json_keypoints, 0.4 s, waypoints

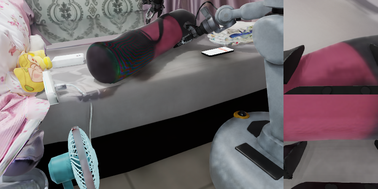R 547 104 5, 65 50 -58, 58 -81 -4, 98. L 671 190 129, 57 -6 -82, 34 -89 30, 98. Camera -463 773 353, 81 -35 -48, -42 -91 -6
{"right": {"points": [468.9, 44.1, 74.4, 512.2, 151.7, 7.7, 581.3, 55.7, 2.7]}, "left": {"points": [602.2, 197.0, 227.2, 691.3, 137.3, 147.0, 650.5, 242.5, 110.9]}}

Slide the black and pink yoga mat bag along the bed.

{"right": {"points": [464.7, 47.5, 84.2, 501.6, 158.9, 19.8, 577.5, 68.1, 15.1]}, "left": {"points": [575.2, 197.8, 219.5, 666.3, 143.0, 138.3, 619.7, 245.9, 102.9]}}
